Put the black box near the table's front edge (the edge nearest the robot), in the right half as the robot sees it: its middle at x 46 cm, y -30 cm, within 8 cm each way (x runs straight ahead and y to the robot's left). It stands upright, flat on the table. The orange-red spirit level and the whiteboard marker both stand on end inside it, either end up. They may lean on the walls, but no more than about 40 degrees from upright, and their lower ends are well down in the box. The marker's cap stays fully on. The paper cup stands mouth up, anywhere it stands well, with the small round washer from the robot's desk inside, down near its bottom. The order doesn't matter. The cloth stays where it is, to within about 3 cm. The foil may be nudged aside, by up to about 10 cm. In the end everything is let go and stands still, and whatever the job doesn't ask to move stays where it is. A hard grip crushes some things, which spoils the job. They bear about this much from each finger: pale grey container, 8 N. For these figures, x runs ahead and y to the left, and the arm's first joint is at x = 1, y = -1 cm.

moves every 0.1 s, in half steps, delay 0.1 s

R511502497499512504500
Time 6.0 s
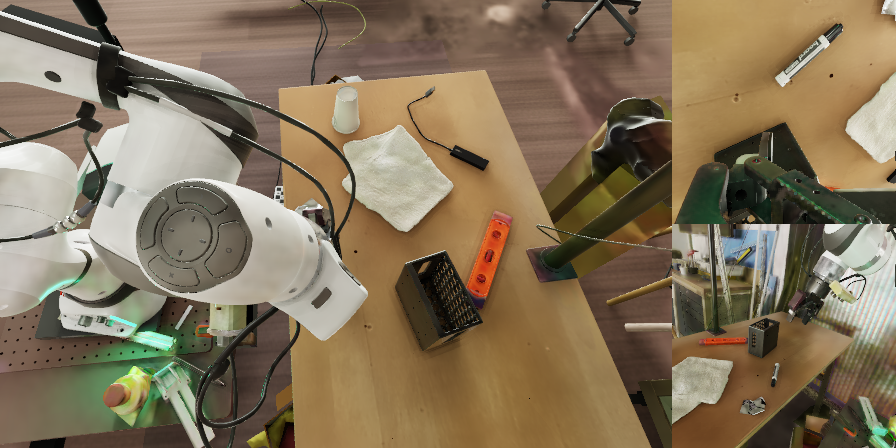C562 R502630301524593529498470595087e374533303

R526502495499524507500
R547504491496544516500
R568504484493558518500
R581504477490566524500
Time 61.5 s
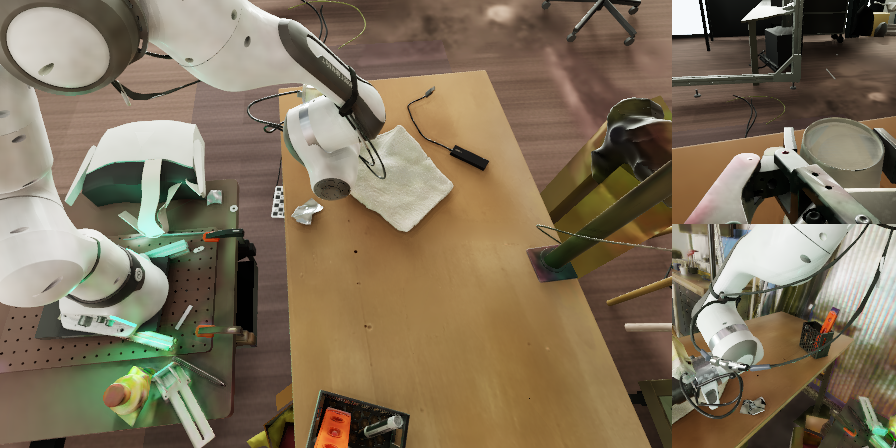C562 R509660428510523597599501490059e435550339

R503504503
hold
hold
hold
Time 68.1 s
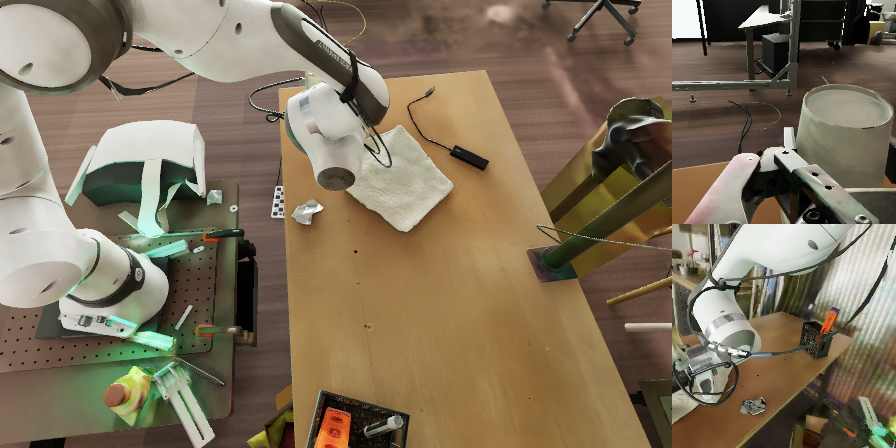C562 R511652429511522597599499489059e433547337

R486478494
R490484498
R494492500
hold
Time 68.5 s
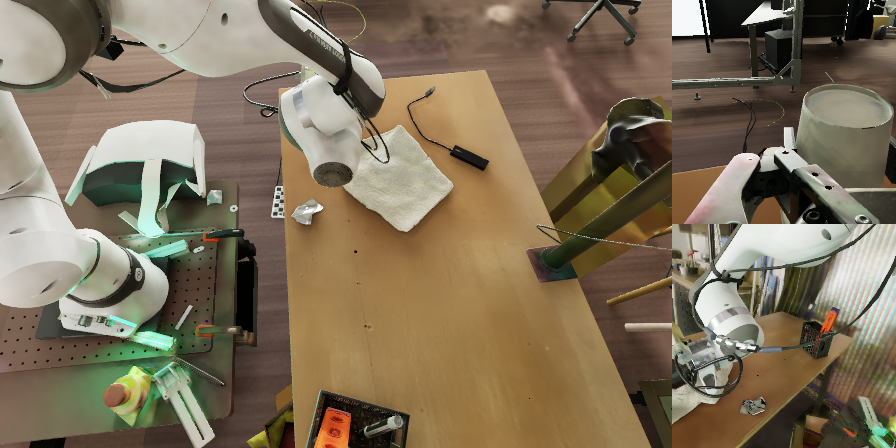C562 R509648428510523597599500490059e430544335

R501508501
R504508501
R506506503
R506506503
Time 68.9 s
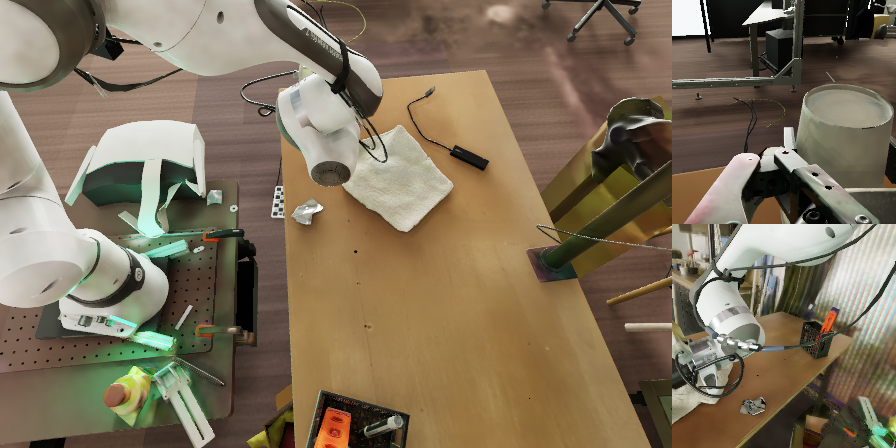C562 R508648428510523597599500490059e429544335

R506506503
R506506503
R506506503
R507504504
R507502504
R507500504
R506498503
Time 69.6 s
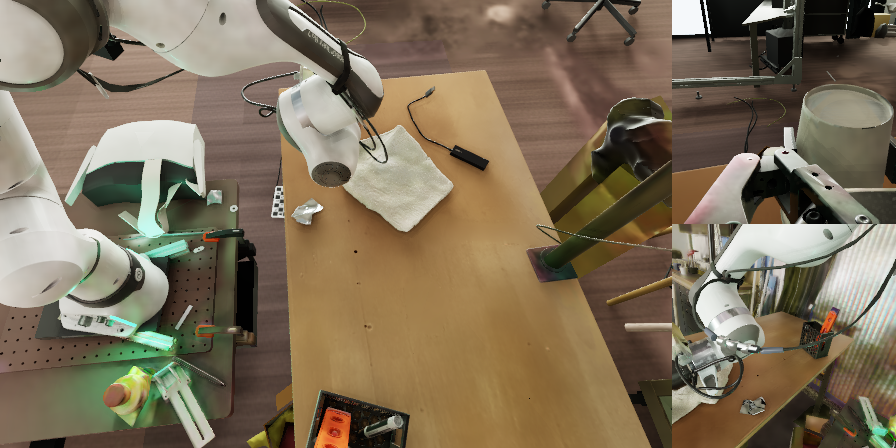C562 R509649428510524597599500490059e429544335

hold
hold
hold
hold
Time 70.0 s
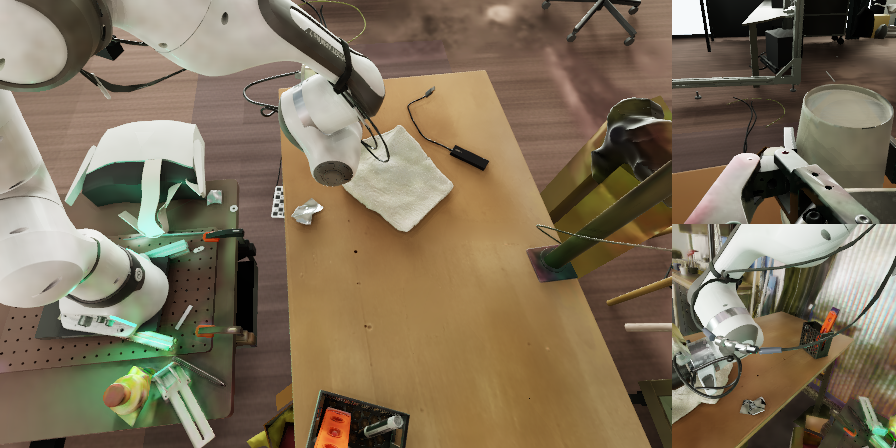C562 R509649428510524597599500490059e430545335

hold
R480488494510500513500
R463478488520500526500
R437460478536500548500
R415446465547502566500
R407436454554504578500
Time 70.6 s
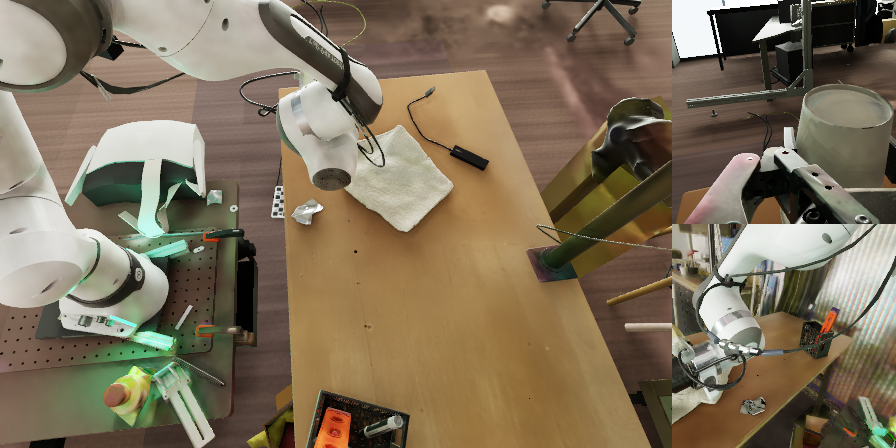C562 R504647429505515599599514493059e430545335

R403430450556504583500
R404426451557506584500
R406426452557506584500
R414432453559506585500
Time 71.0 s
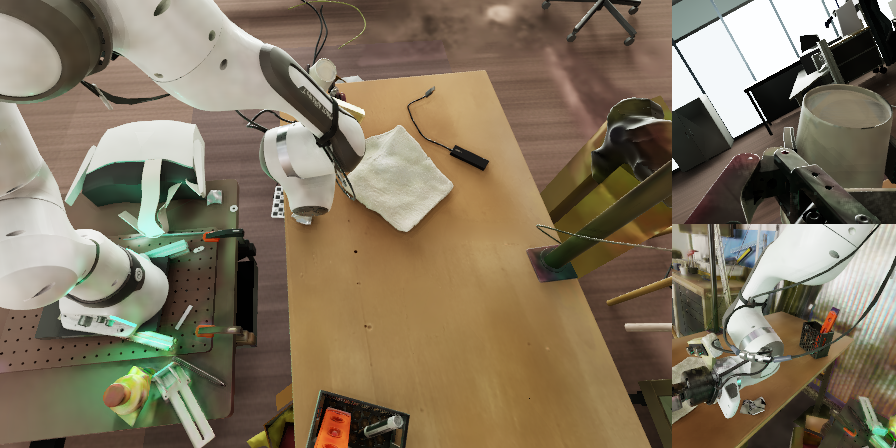C562 R491640423504490599586551502059e432545332

R421438451556506585500
R433450448556506585500
R441460449556506585500
R452474449554506587500
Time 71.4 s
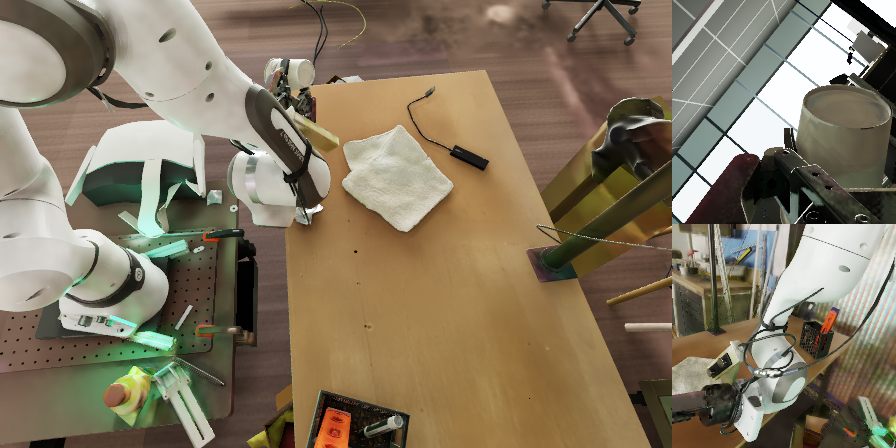C562 R480633418515466593558579519059e433545331

R462484447554506587500
R472496446554506587500
R482504445554508587500
R495518443554508587500
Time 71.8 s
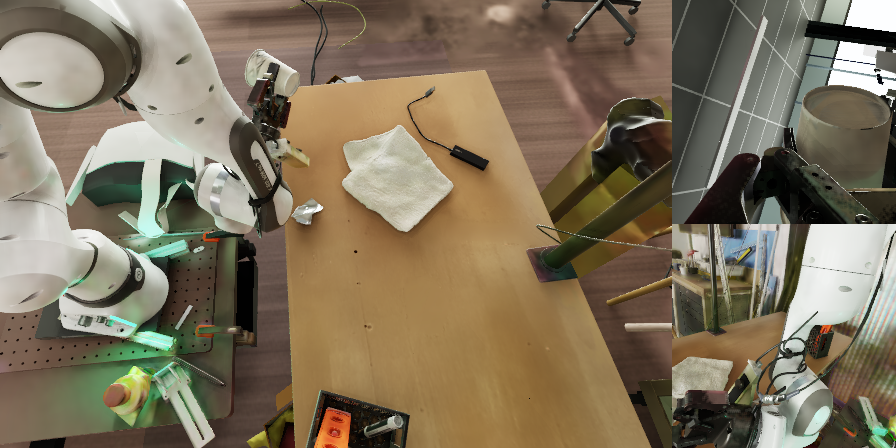C562 R473631412536453580517588544059e437549333

R502526442553508588500
R515540441553508588500e570542445
R526548438553510588500e579546420
R540556435553512588500
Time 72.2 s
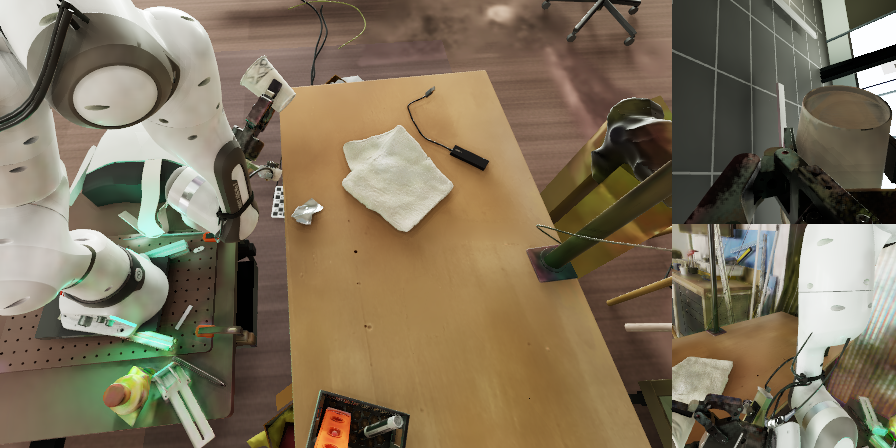C562 R473637406558455568482575564059e444554330

R550564434551512590500
R547572440550510591500e565554361
R544574445549508590500e552552336
R544574445547508585500
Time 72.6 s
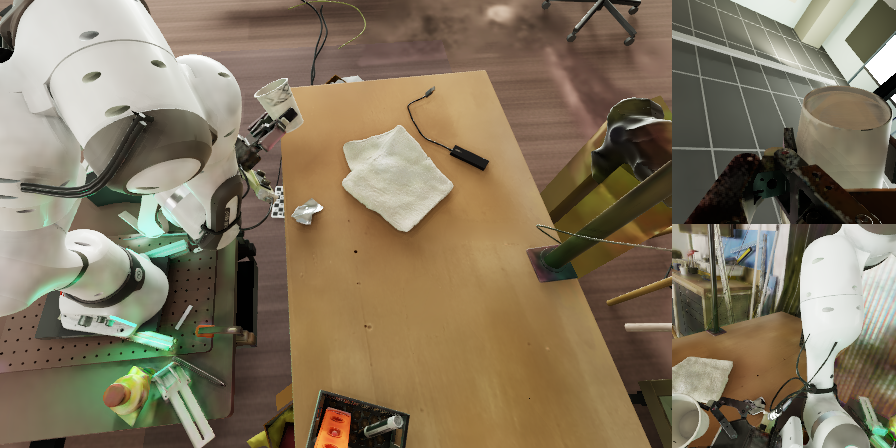C562 R479646399576468557461548579059e453560318

R546576444546510584500
R539578457538508570500e520568343
R529576469531506557500e518580362
R523572483522504537500
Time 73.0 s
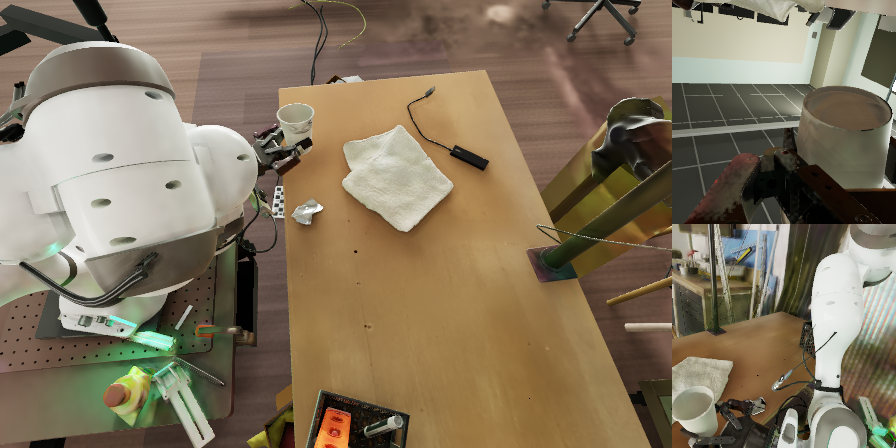C562 R486658392586489549452513587059e458567298

R518568496515502521500
R513554507508500511500e530600442
R506546511504498504500e525594448
R503530511
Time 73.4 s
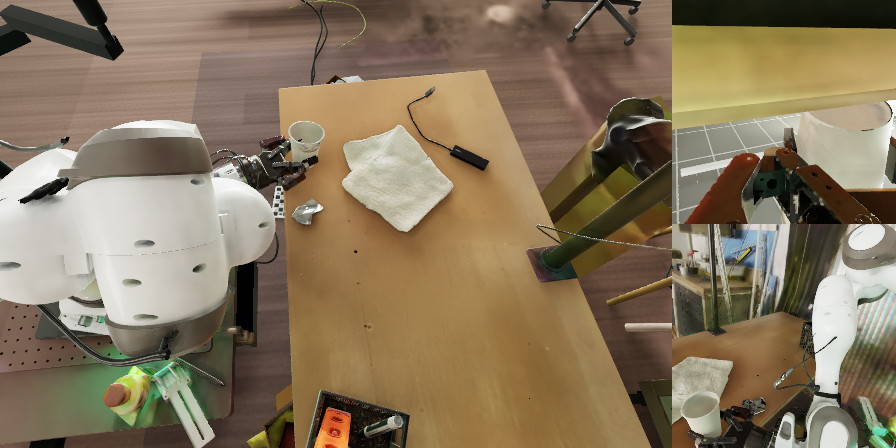C562 R489667389588496547453500588059e461579287

R503522506
R501510504e499544456
Re493526462
hold
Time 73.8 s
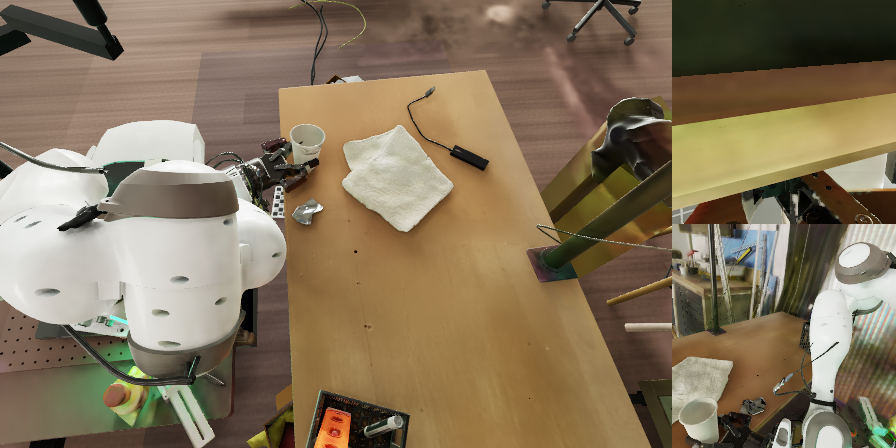C562 R489670391588496546453499589059e464587284

hold
hold
hold
R501498499497498500529
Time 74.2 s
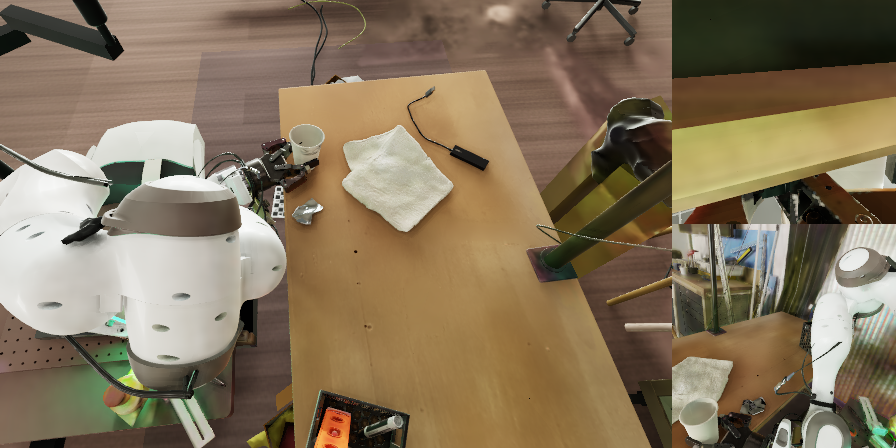C562 R489671391588496547453500588059e464589281

R500498500499498501529
R499494501500500500525
R499490504501500499516
R497490506501500499507
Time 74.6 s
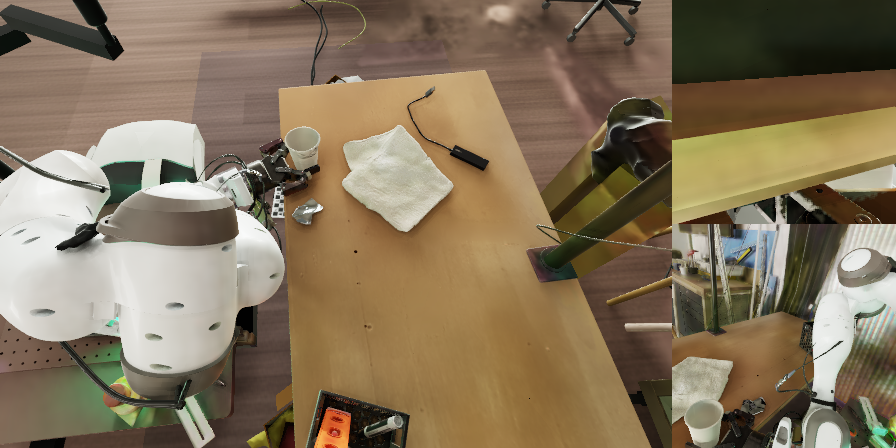C562 R490672390588497547453501588084e463589280

R497494503
R497496500
hold
hold
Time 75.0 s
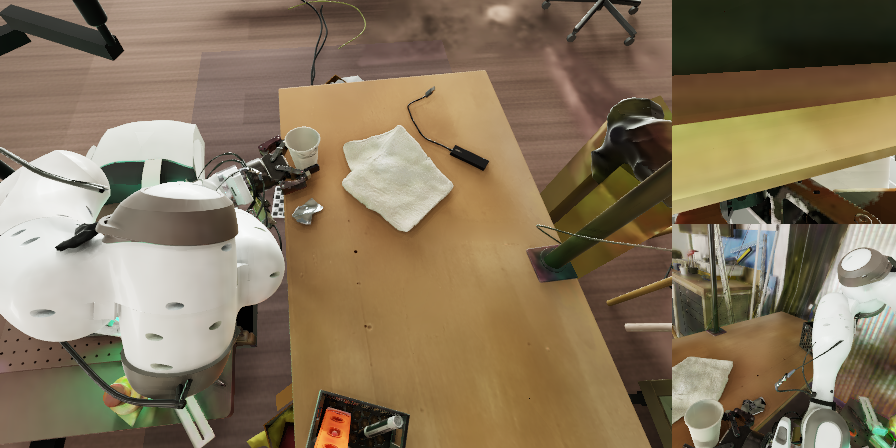C562 R490671391588496548452500588087e463589280

hold
hold
hold
hold
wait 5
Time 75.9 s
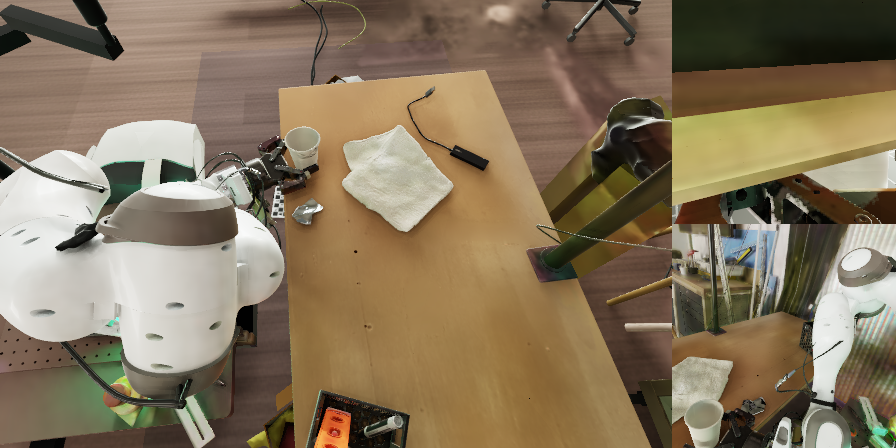C562 R489670390588496547453500588087e463589280

hold
R489496494500500497500
R479492490501502496500
R461480480503502492500e499524482
R446472474506502489500e500532480
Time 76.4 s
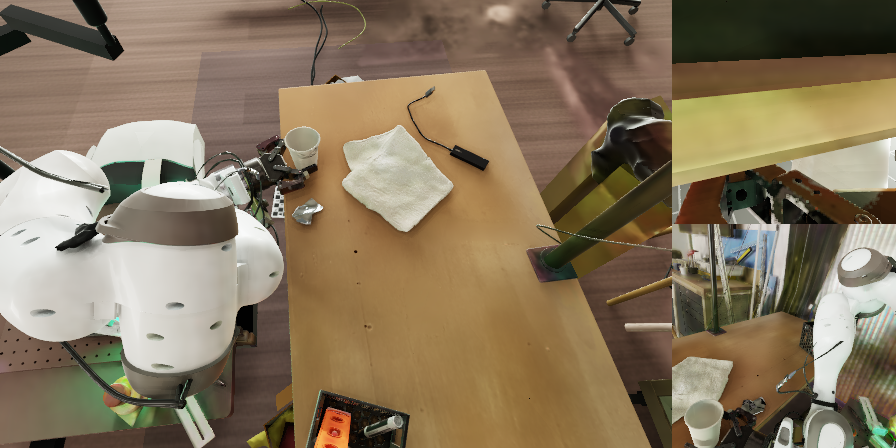C562 R488669390589495546454500589087e463590280

R446458474507506485500
R455446474509510483500
R468424484510514479500
R479408493512516475500e510546496
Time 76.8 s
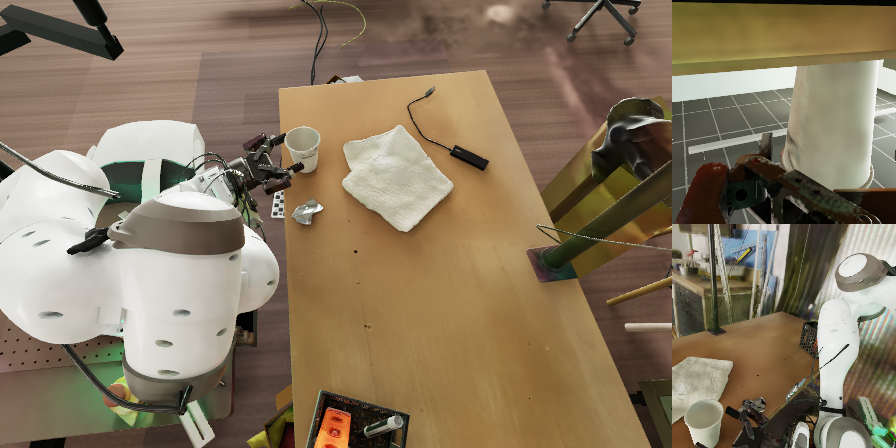C562 R481662386589486543457501590087e463592279

R484398501512516472500e510544502
R489392506512516469500
R494400514498500458500
R496408521481486446500
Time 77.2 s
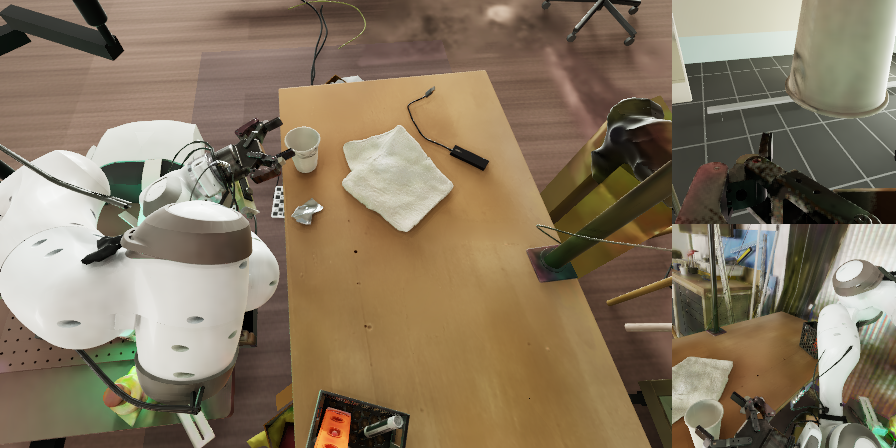C562 R479645385589470534465503594087e464594279

R501414527464468432500e453354512
R505416528450456420500e421298522
R507420530440446413500
R507424524433444412500
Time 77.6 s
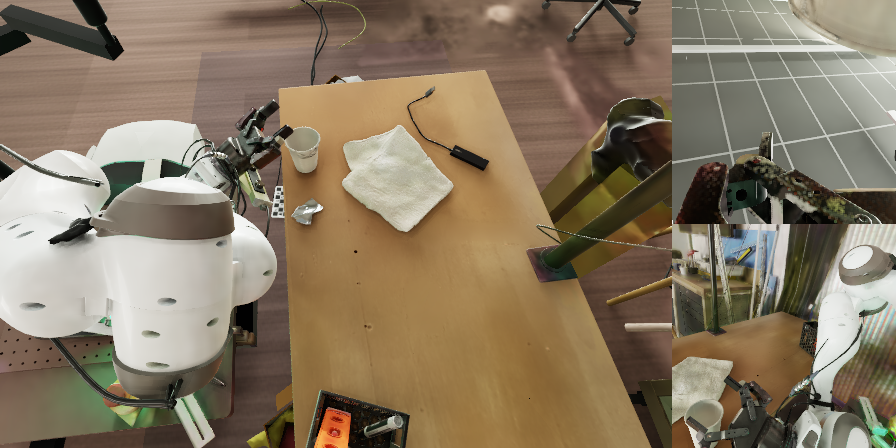C562 R479633389571451550459528587087e459580281

R503426525429442410500
R497428531426440413500
R493432532424440414500
R491438534423442416500
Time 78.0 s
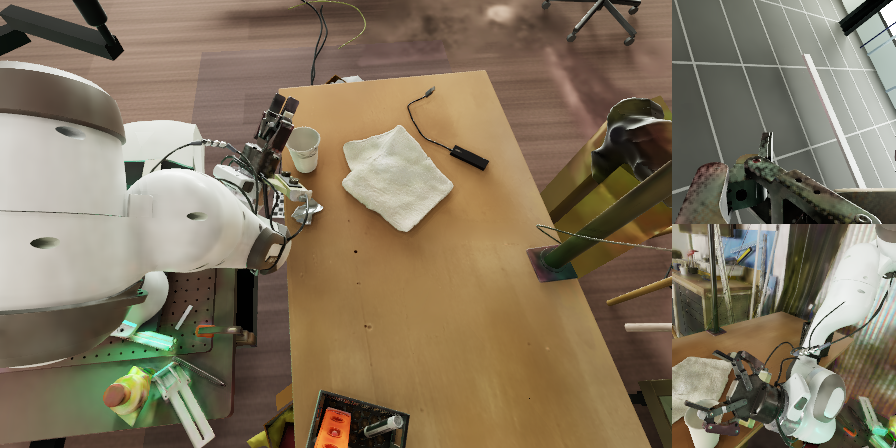C562 R480622391534445576464568564087e442554289

R488450528426444416500
R490462524429446416500
R490478515434450416500
R493488510440452416500
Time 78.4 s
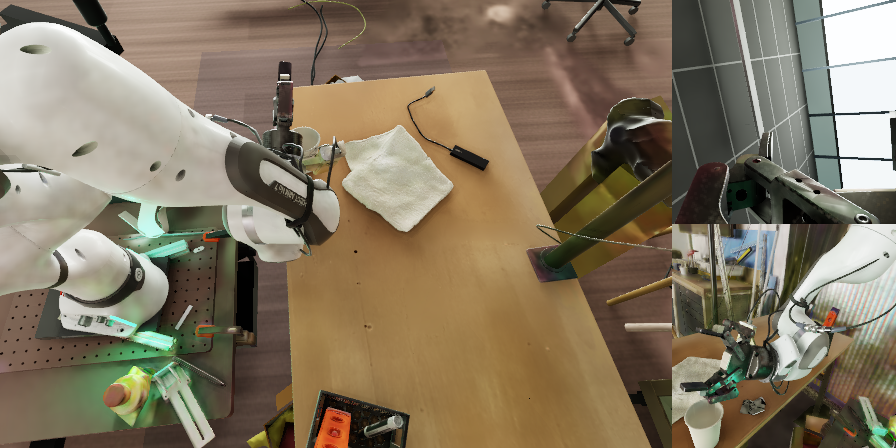C562 R478614395496462592484591537087e427540301

R491502503448454416500
R492512500456454415500
R489526494464452412460
R487536490471450411460
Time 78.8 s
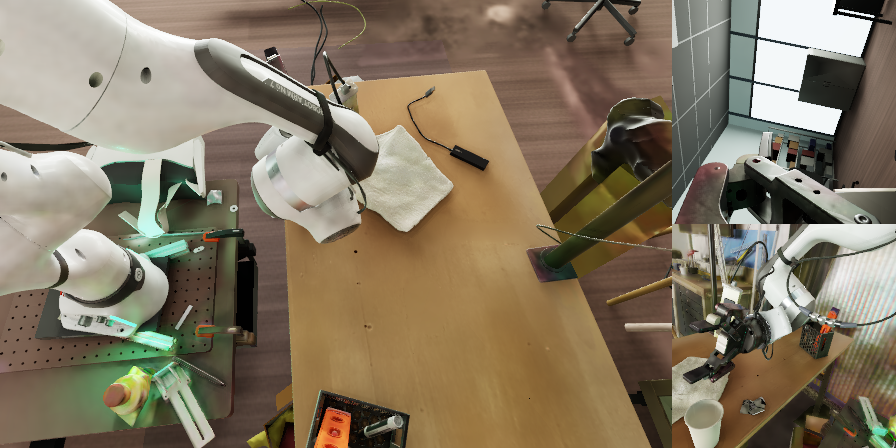C562 R473614395460495591522596515084e418535309

R485550481478448409460
R482560476482448411462
R478574469491444411472
R475586463495442412482
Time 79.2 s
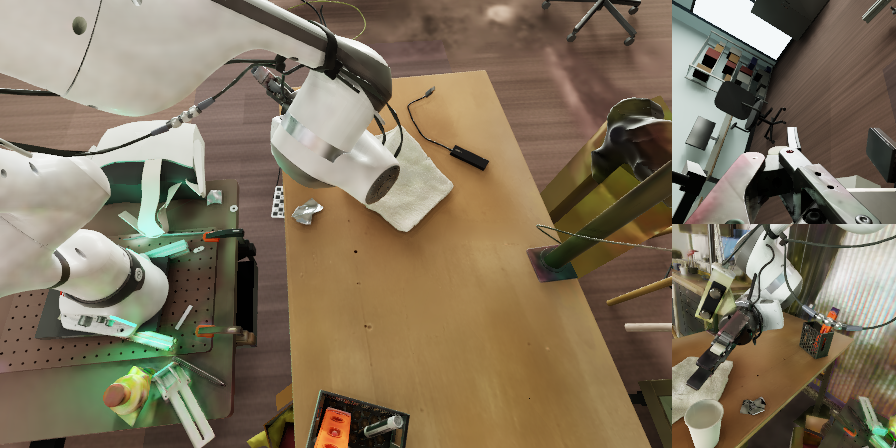C562 R468620393441519579552583519049e418535311

R468602456502438414492
R464614452508434414500
R459626447511432417500
R455634443512432418500
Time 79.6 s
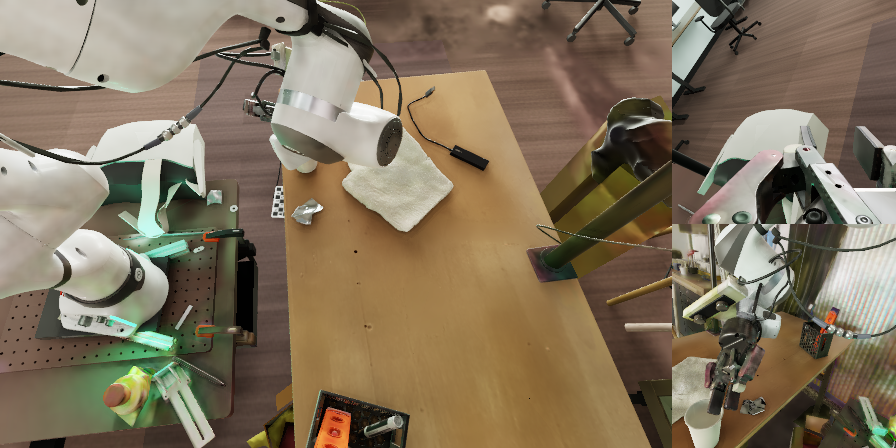C562 R460635387431543559571556543036e417535313

R452636440512434424500
R454636439511436425500
R458634440509442432500
R462632439508448436500
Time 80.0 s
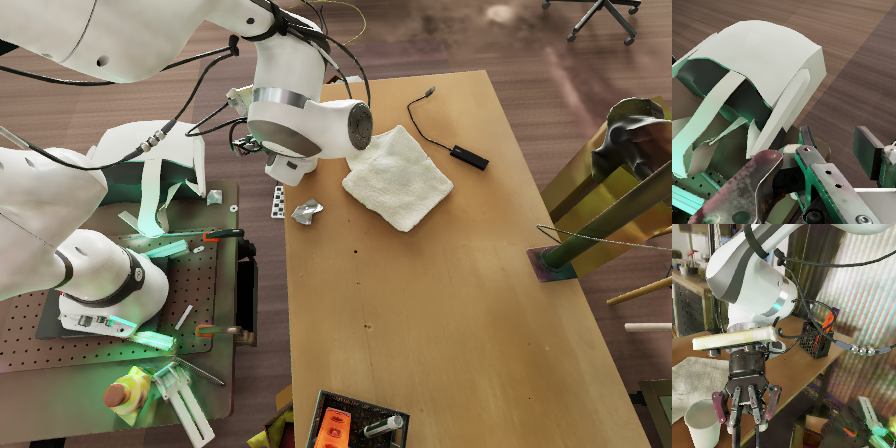C562 R451655381433562541567526570036e414534317

R467628440508454445500
R472626443506460452500
R476622447506468463500
R481620455506472472500
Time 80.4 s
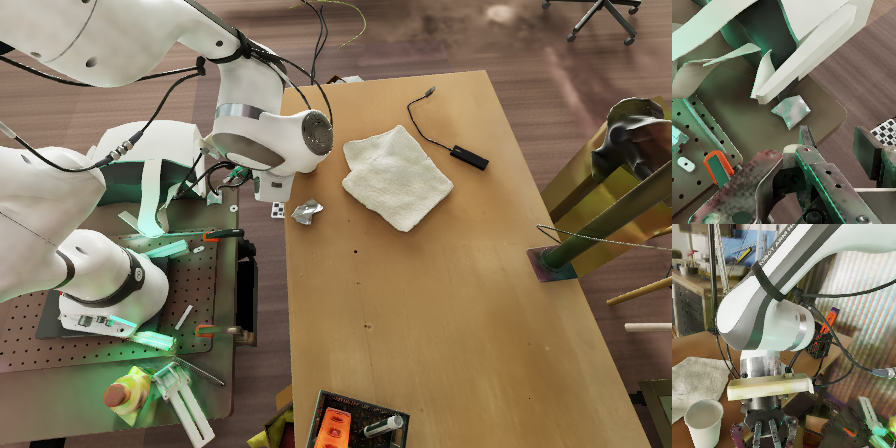C562 R442676372443577529551506586036e412534319

R488608470507482485500
R493598484509488492500e619540453
R501578499510496499500e609542460
R508562503508498500500
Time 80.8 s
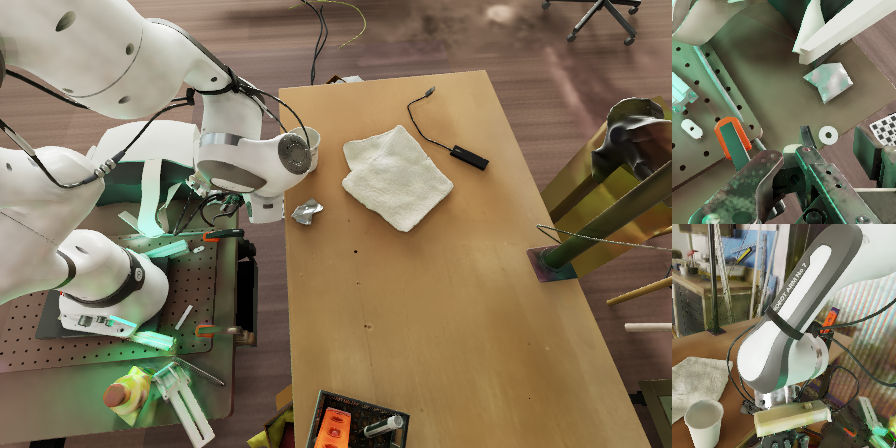C562 R437689366445580525544502590036e420536316

R516540504
R521524504
R527512507
R530506507
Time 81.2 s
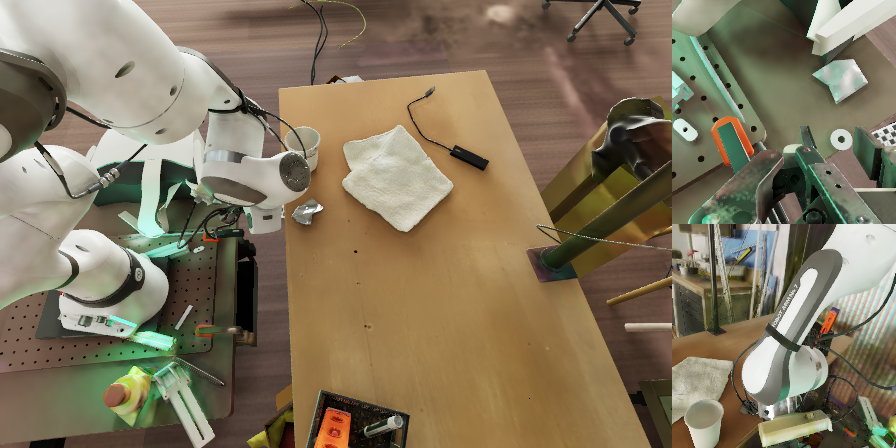C562 R435695366443578527543501590036e429540313

R531504506500500494500
R531504506500502494500
R525504506
R516504504
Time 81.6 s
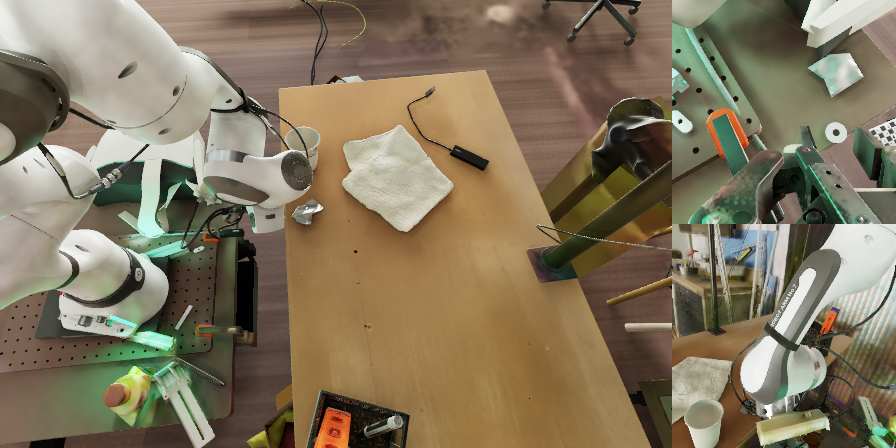C562 R437695366444579527543500590036e429540313

R506504503
hold
hold
hold
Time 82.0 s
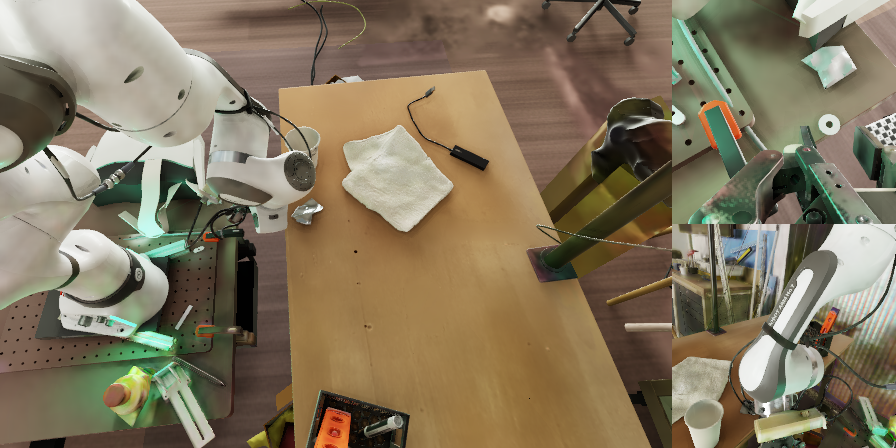C562 R439696367445579527543499590036e430541313

hold
hold
hold
hold
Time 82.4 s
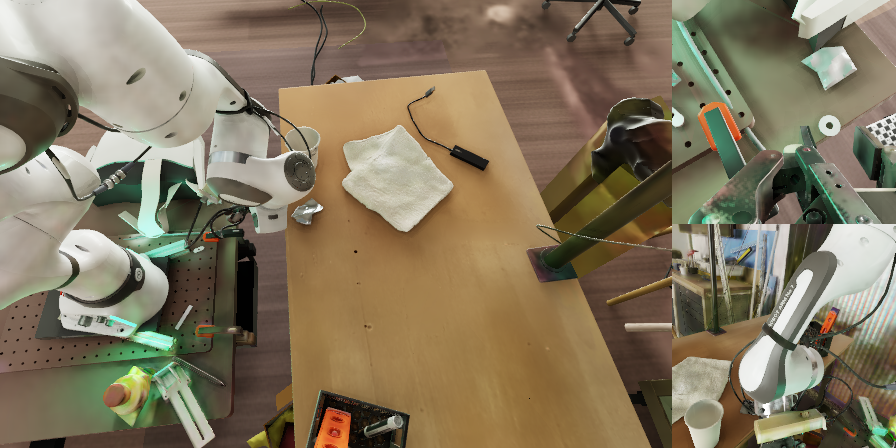C562 R439696367445579527544500590036e431541313

R497504503
R493508507
R486516514
R479524521
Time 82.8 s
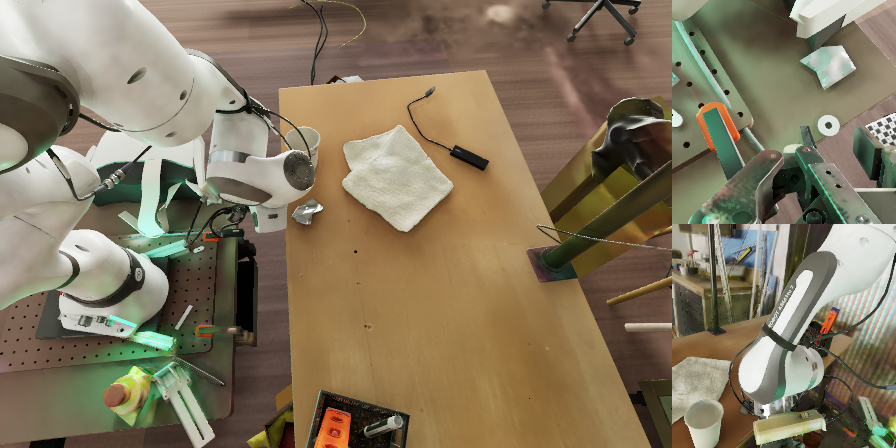C562 R439696368445579527544500590036e431541313

R474528522
R473530518
R477524511
R482522504
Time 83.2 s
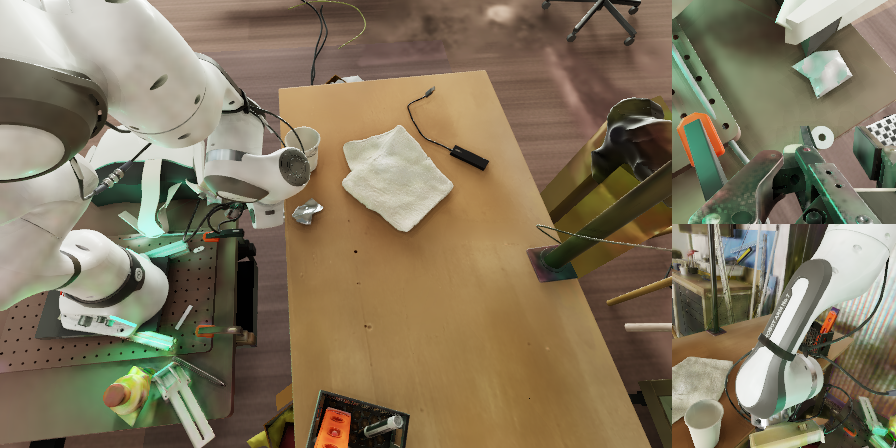C562 R436699371445579527544500590036e435543313

R483520500
R487516498
R487512498
R489510497
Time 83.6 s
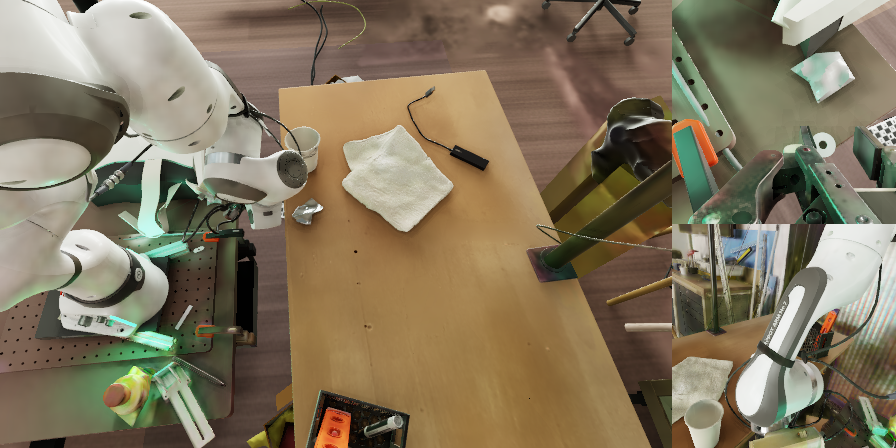C562 R435702372445579527544500590036e438545313

R490510496
R492510494
R492508494
R494508494
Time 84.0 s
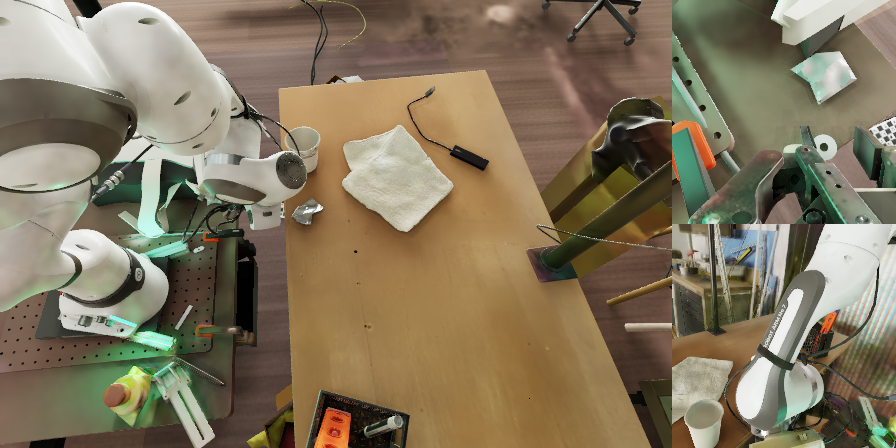C562 R434703372445579527544500590036e439546313

R494508494
R494508494
R493508496
R494508497
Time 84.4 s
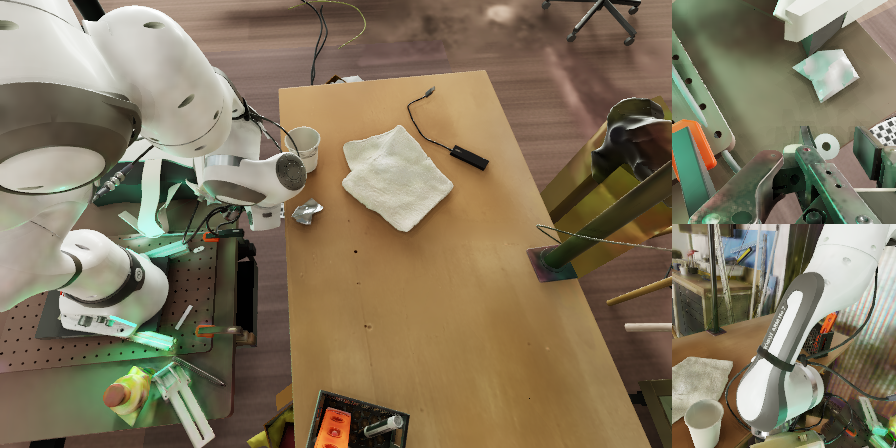C562 R434703372445579527544500590036e440547313

R494508497
R496508496
R496508496
R497506497
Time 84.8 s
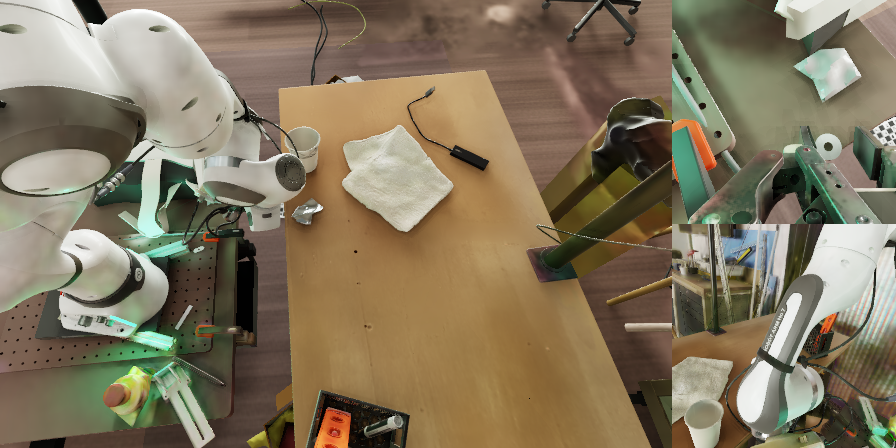C562 R434704372445579527544500590036e440547313

R497506497
R497506497
R497506497
R497506497
R497506497
R497506497
R497506497
R497506497
R497502497
R497498497
R497498497
R497498497
R497498497500498500464
R497498497500498500464
R497500497500498500467
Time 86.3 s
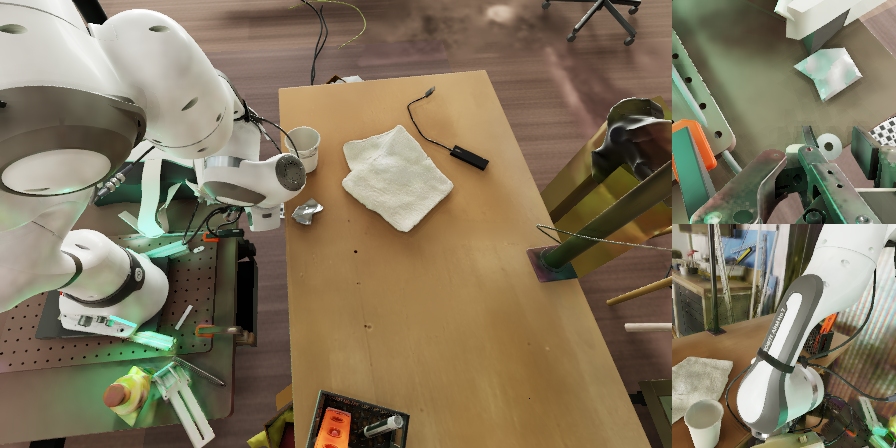C562 R434704372445579527544500590028e440547313

R497496497500498500477
R500500500500500500500
hold
hold
R500500500500500500514
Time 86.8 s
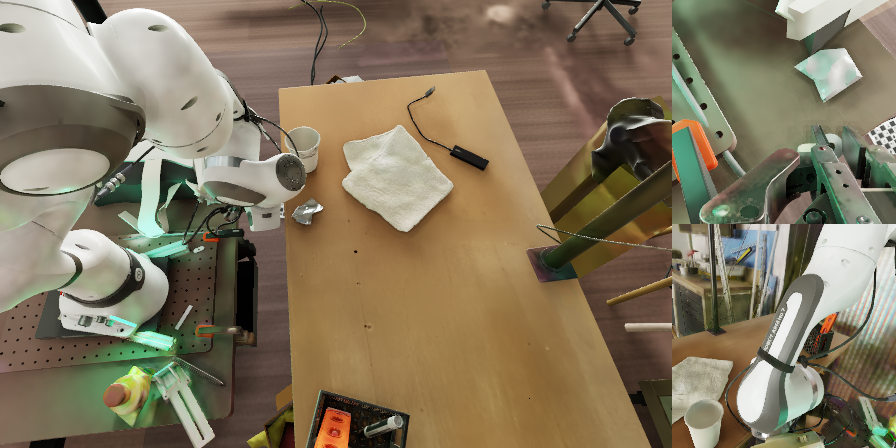C562 R434704372445579527544500590019e440547313

R508480500500500497481
R516460502499498496481
R530422502496496490476
R541386502494496486481
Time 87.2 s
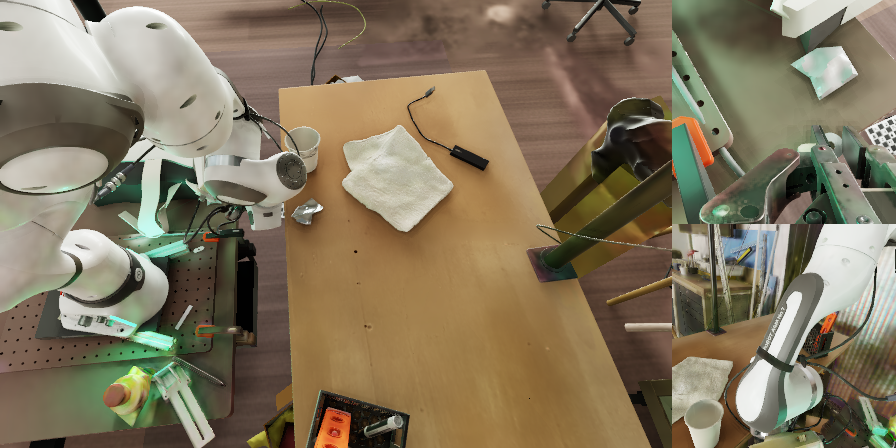C562 R435703373446579527544499590019e438546314

R551356498492494483481
R555342491487494479481
R557334486485490473490
R557332489485490470490
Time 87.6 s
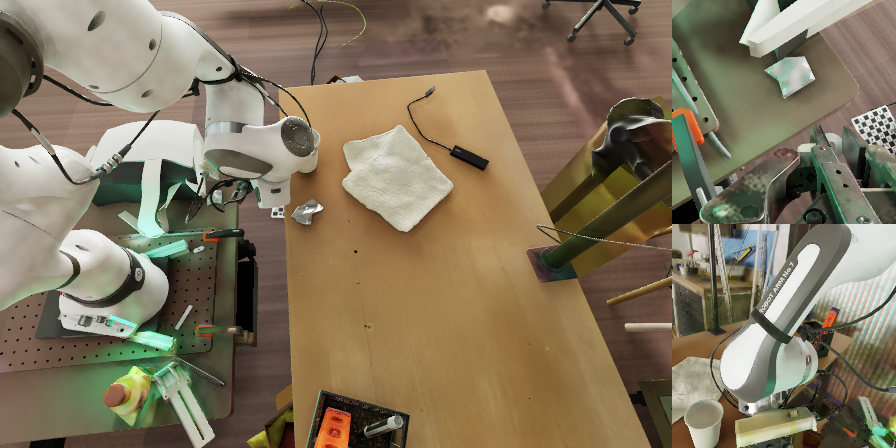C562 R444686376450583525542498591019e419537319

R561328493485488465490
R564326502485488462490
R566338511486486460490e326514542
R569352516486488463490e370518527
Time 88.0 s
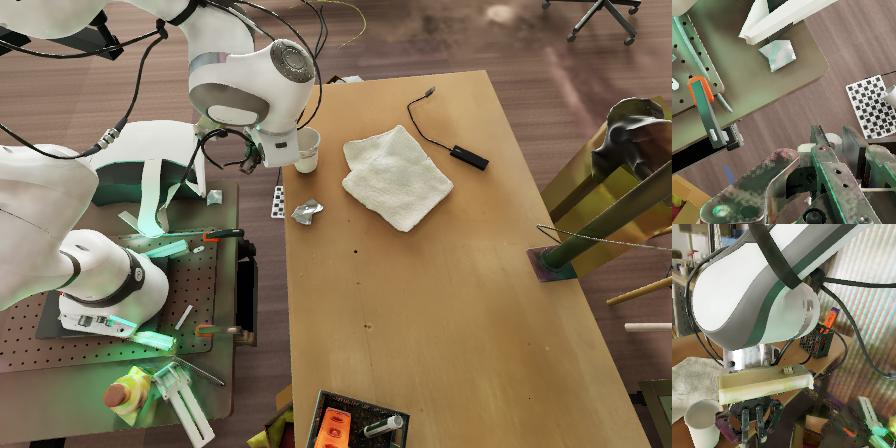C562 R457660377466593515535498594019e389533328

R571384518486488466490
R575414519486490469490
R578452525488490473490
R583480530488490473490
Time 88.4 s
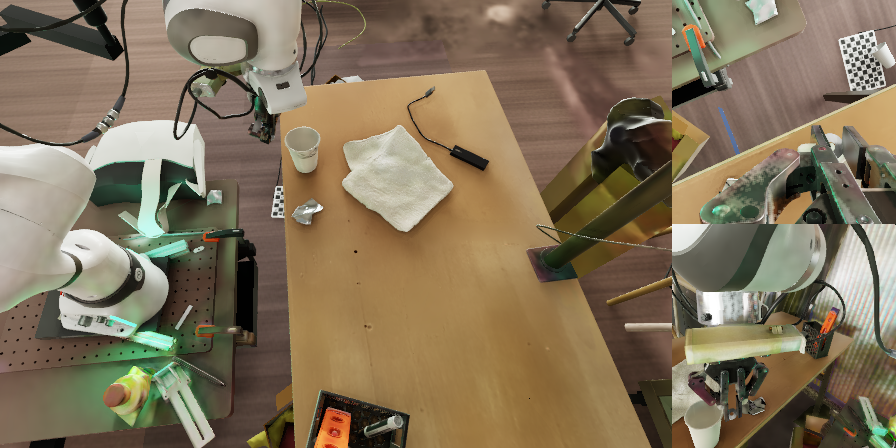C562 R467646381483598508530497595019e378534331

R583510533489490477490
R580530536492490480490
R565536532496492487490
R551534529497494491490
